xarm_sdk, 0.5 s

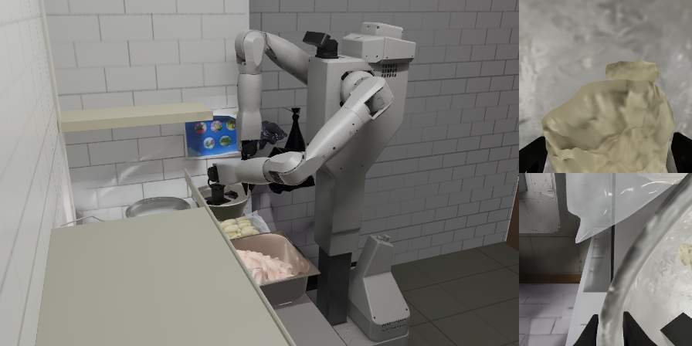R 402 -112 126, 0 -1 -100, 100 0 0, 17. L 546 -105 24, 2 5 -100, -43 90 4, 85. Camera 1023 1691 913, -33 -88 -34, -94 35 0
right.set_servo_cartesian([402.3, -111.9, 125.7, 180.0, 0.5, 89.9])
right.set_gripper_position(156)
left.set_servo_cartesian([546.3, -104.6, 24.1, 177.7, 2.5, -154.8])
left.set_gripper_position(803)

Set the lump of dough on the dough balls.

right.set_servo_cartesian([399.8, -111.6, 124.7, 180.4, 0.7, 89.8])
right.set_gripper_position(77)
left.set_servo_cartesian([546.5, -108.1, 20.2, 179.2, 1.3, -156.4])
left.set_gripper_position(809)
